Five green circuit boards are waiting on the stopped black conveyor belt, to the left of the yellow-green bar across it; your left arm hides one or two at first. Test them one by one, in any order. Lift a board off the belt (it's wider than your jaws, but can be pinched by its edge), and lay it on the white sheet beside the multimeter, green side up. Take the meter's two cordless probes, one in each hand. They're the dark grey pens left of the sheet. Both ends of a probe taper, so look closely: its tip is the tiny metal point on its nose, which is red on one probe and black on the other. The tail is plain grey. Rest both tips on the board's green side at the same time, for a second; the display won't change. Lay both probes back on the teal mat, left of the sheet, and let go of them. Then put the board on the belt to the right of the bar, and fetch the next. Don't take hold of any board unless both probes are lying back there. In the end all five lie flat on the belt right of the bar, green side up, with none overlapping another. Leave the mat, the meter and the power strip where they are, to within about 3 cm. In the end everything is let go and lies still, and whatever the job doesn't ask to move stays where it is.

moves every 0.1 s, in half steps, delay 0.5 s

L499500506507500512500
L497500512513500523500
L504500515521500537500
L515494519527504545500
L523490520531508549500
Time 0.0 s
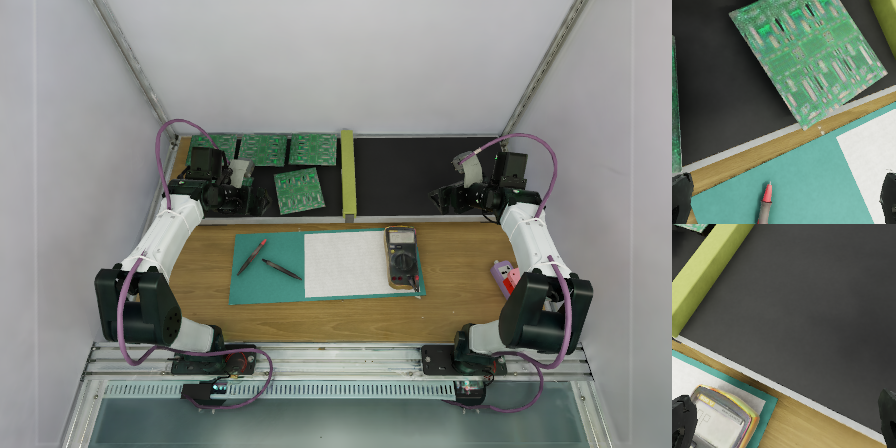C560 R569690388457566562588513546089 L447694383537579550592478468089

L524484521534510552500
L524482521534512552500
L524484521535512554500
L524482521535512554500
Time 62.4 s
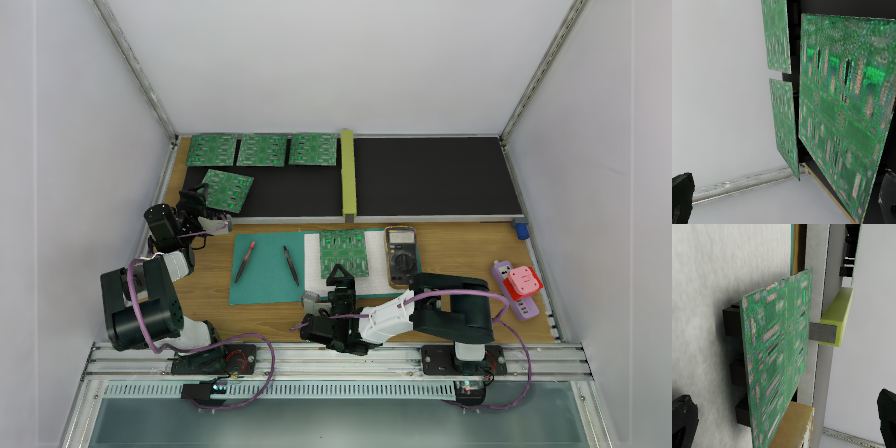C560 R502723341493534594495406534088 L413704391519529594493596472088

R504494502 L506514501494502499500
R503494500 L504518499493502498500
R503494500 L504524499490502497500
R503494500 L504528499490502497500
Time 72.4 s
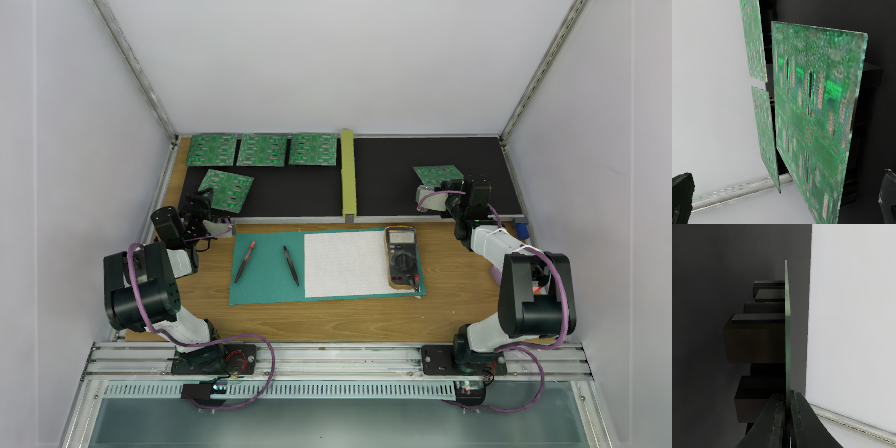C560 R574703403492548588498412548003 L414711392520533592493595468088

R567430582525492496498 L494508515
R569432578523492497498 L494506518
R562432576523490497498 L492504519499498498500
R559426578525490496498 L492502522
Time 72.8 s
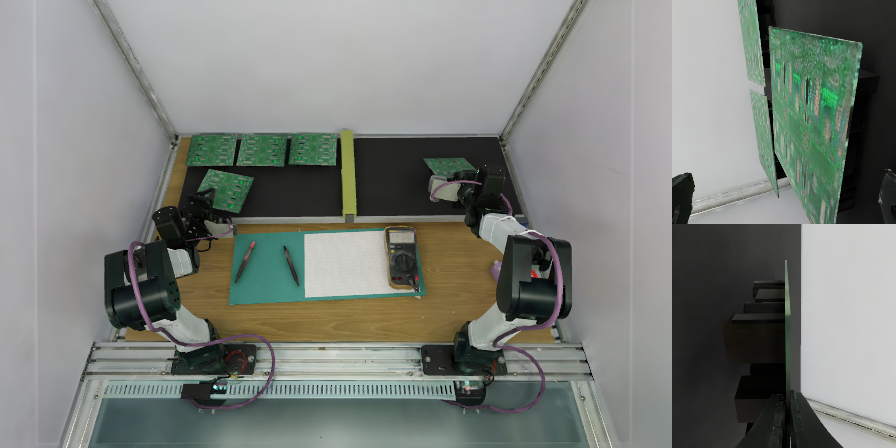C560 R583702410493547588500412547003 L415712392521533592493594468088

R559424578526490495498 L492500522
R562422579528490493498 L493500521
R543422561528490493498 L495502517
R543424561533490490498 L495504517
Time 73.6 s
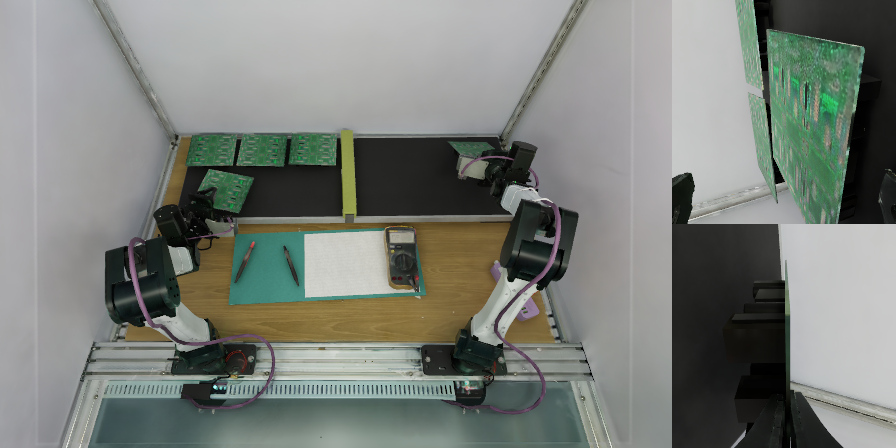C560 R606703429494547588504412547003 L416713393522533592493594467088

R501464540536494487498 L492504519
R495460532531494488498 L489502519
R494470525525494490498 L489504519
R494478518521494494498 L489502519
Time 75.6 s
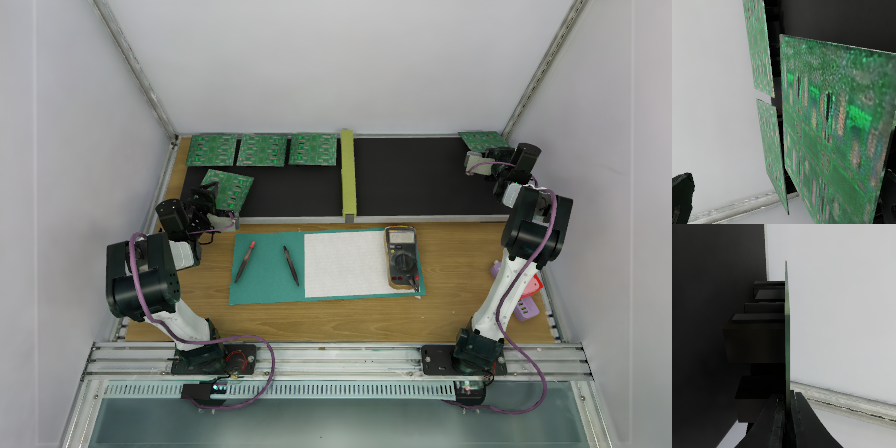C560 R616710440497536593499407536003 L417711397524532592492595469088

R493500501 L492510506494496499500
R493500501 L495508504
R494500499 L497506500
R494500499 L500506497
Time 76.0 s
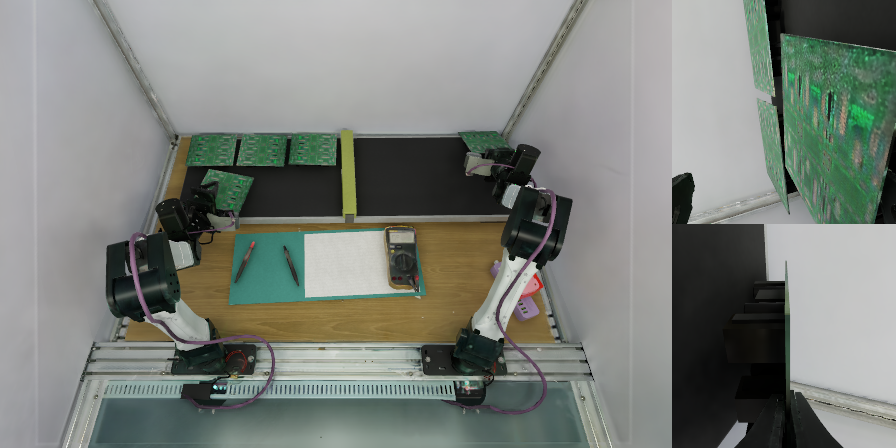C560 R616711440497535594499406535003 L417711397524532592492595469088

R494500499 L502504499
R494500499
R494500499
R494500499
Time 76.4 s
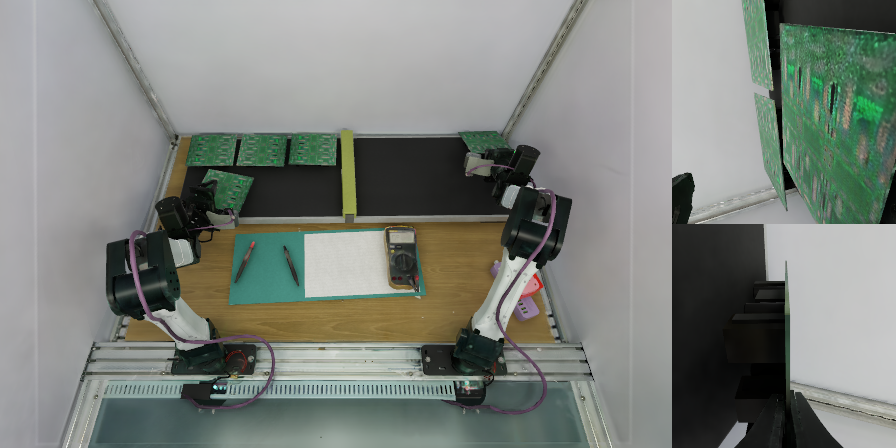C560 R616711440497534594499406534003 L415711398522533592493594468088

R496500501
R495500497498498501514
R495500494498498501508
R497506492500498500540 L500498500502500499474
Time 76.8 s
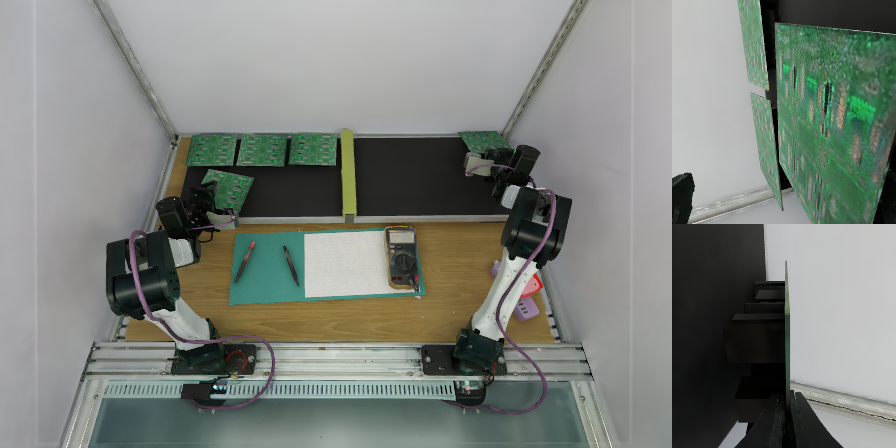C560 R616711440497534594499406534003 L415712398522534591493594467088

R508500494502502496532 L500498500502500499474
R514496499505506493540 L500498500502500499460
R517490502507506492528 L500496500502500499472
R519482505508508491538 L500494500503500500460
R522478506510508490524 L500494500503500500462
R522478506509510488512 L500494500503500500473
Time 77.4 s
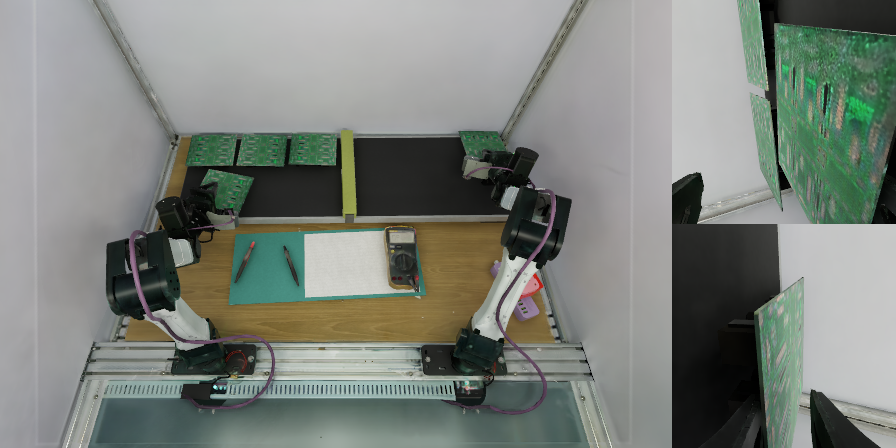C560 R613714439492537593501407537033 L415712398522534591493594466072

R522478506509510488500 L500496500503500500494
R523478507509510488500
R523478507509510488500
R522480506507510489500
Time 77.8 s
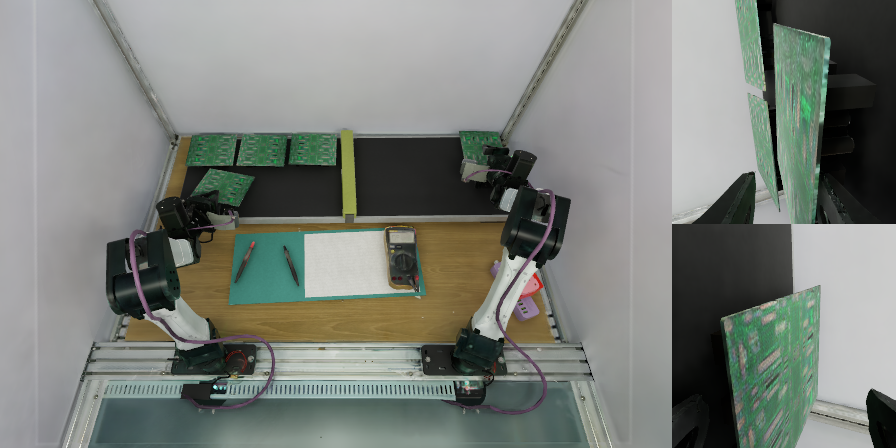C560 R612716438490538592502408538082 L415713398522535591493594466017

R524480491507508492500 L503502490492500496499
R523480474506506495500 L502504483485500494499
R518488448496508501500 L508490471477498493499
R516486429488510507500 L510478461473498491499
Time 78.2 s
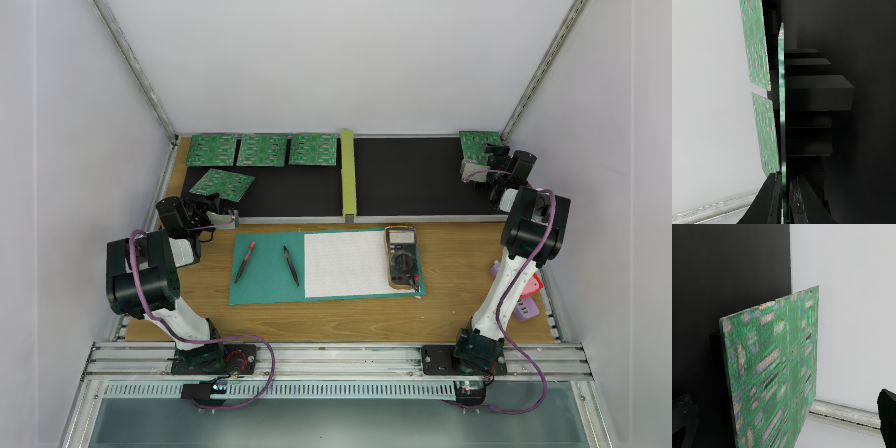C560 R612716438490537592502407537088 L416712398522533592493594467002

R509452437476516521496 L511450453479490496499
R501416459472522532500 L509426450487480503499
R491400466472526539492 L528422458502472509499
R484396467477528541495 L547428463513468513499
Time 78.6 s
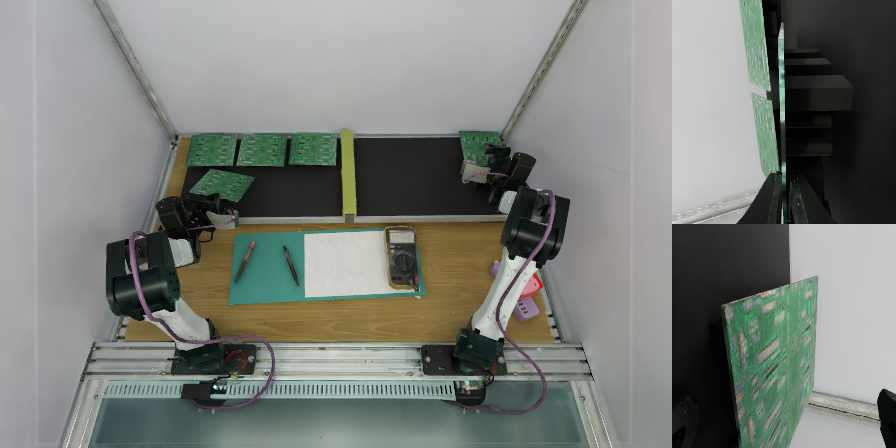C560 R613716437493535593501406535088 L416711398522535591493594466002

R487420470482524535500 L540458473513470510499
R471448459482522532494 L537494466505470506499
R460464450483522531494 L530502464502468506499
R456464443485520530500 L532494462505468506499
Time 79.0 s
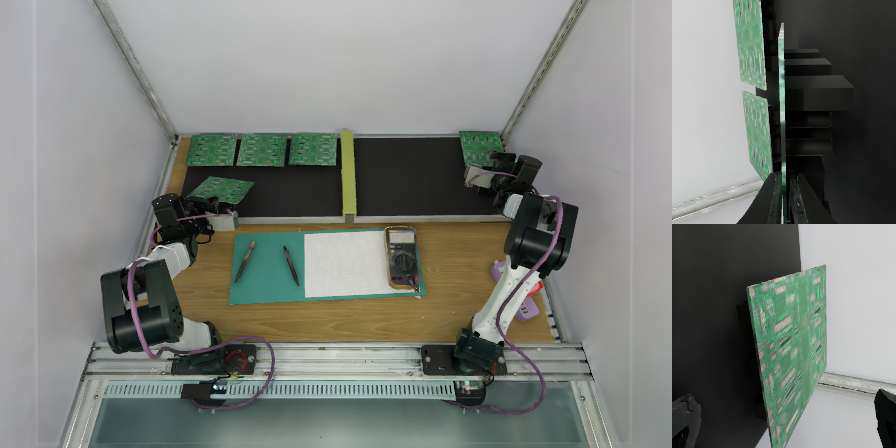C560 R614712429497544590511411544084 L418704391518542589497590457002

R446470431486520531494 L548480464509472505499
R442482423485522532494 L548474470512472503499
R439498416480524533500 L545476473511470504499
R438506414479524534495 L545480470511472504499
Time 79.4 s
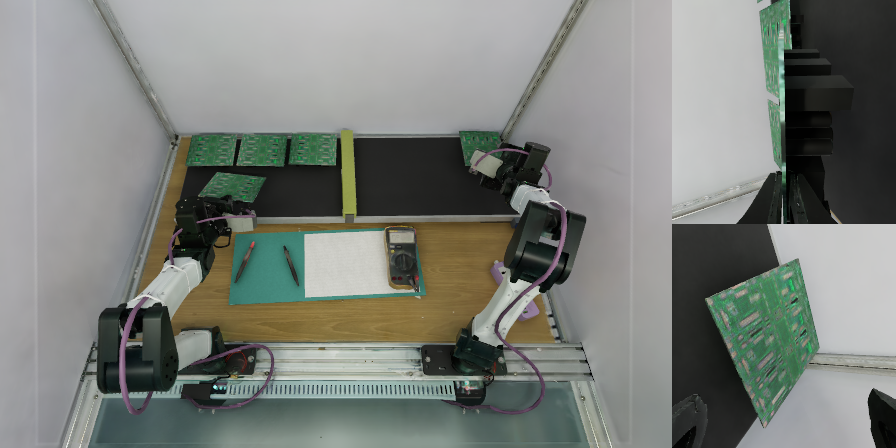C560 R612703425500550586529417548077 L430698386510539591496592461002

R442504416479524534495 L544480468511472504499
R444504416480524533500 L544478468512472503499
R462502436484518525500 L521478481511474501499
R459504435484518525494 L522478483511476501499
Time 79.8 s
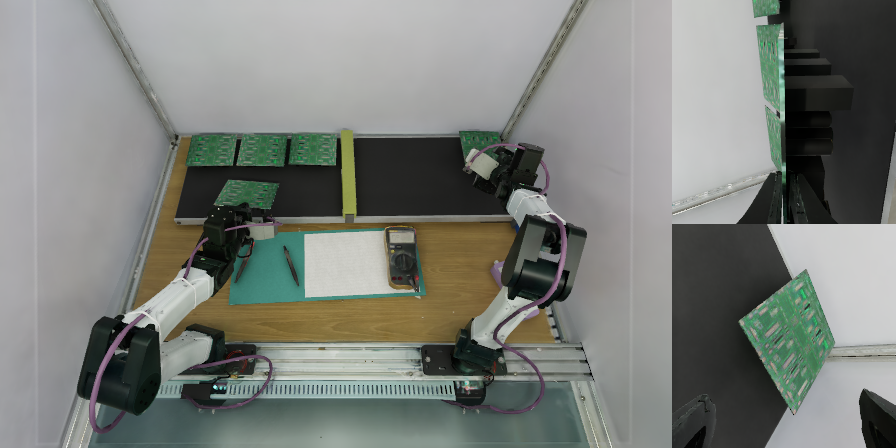C560 R604699416501555584543424549070 L443698380505539592495592461002

R457506432483520526494 L530470484511476501499
R447510420481522530500 L551468478511478501499
R457504435483518524500 L543466484513484500499
R458504434484518525494 L536470482511480501499
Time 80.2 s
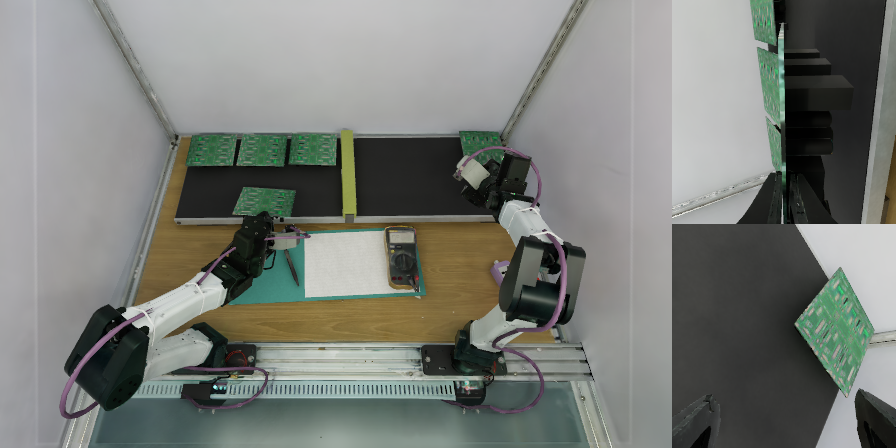C560 R595699405500561579558435550066 L456699373502538592494592462002

R457508429481520528494 L534476478511478504499
R447514417478522530500 L550476473511478507499
R441510409476524531494 L562478466509484508499
R441510409478526533494 L555478467509482508499
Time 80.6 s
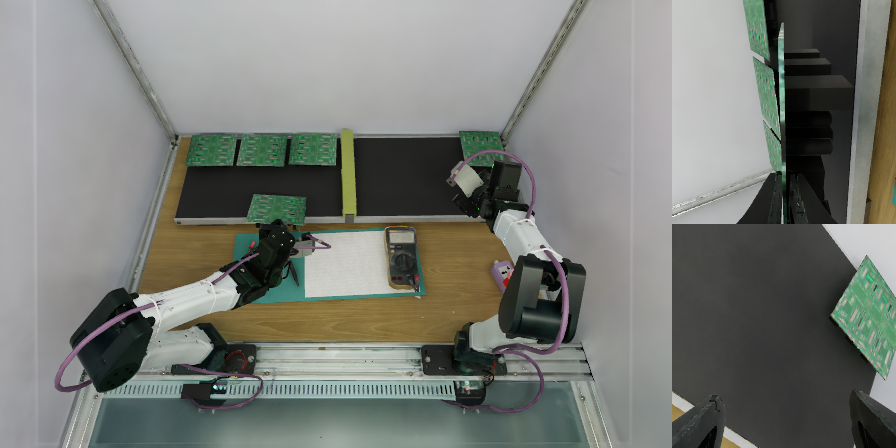C560 R588700397499566575568445549061 L465699369499538593493592462002

R448514411476526531500 L542478469510480510499
R450518410476528531494 L542478469511478511499
R450518410476528531495 L544476468513480510499
R451516411478528530500 L541474471513480510499
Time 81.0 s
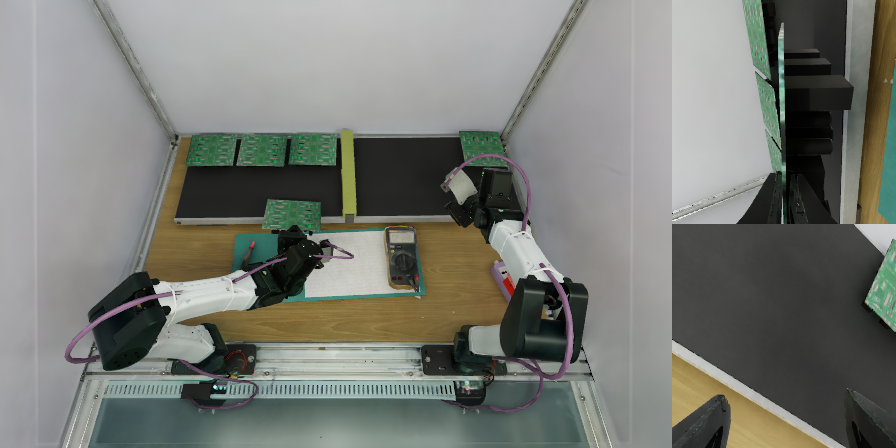C560 R581700388496570572577456546055 L476700364497537593492592463002

R457514419478526527495 L541478475515482503499
R463512427481524525495 L544480481517482499499
R466514430480522523500 L550484483519484495499
R480514445484518515500 L533480490520486497499
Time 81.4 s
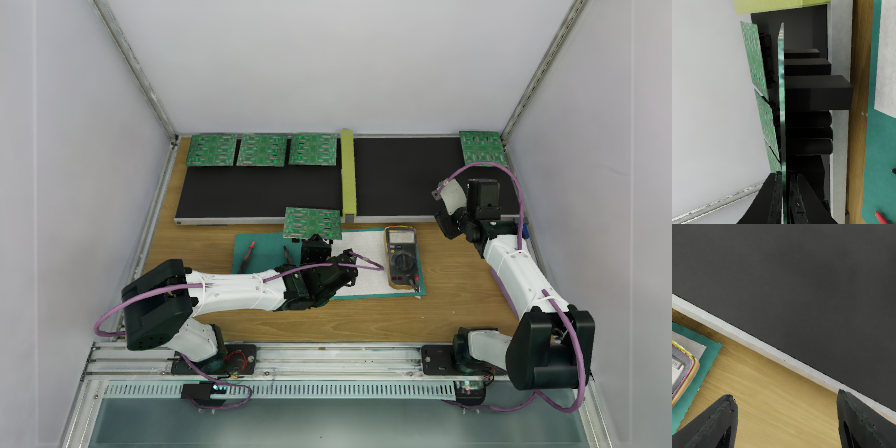C560 R571701378492573567586472542047 L489700358496538592491592461002

R483510452486516514500 L526496495519488492499
R487510457487514513500 L520514500520490490499
R483508455489512511500 L528524503520490487499
R484504464492510509500 L523532507519492488499
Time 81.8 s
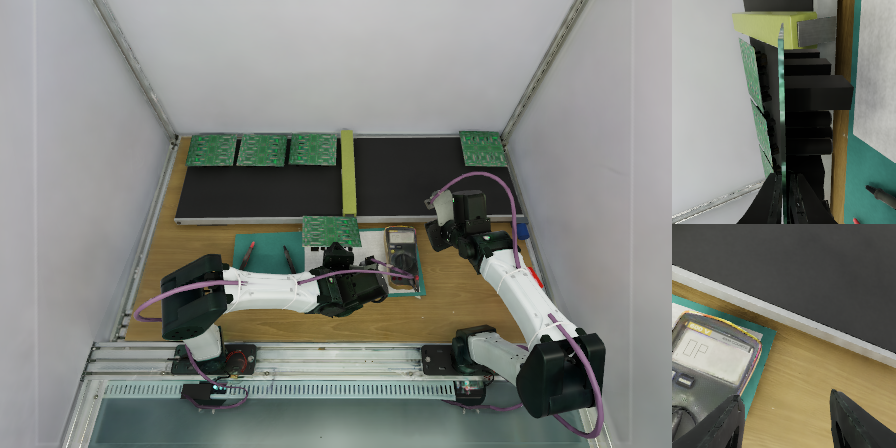C560 R562701368487576564592486536041 L501701353494539592495592460002

R490502475492508506500 L513528510518492491499
R495502484494506505500 L502518516518494494499
R500504487494506502500 L493510513519494498499
R502504486494504499500 L483512511517494505499
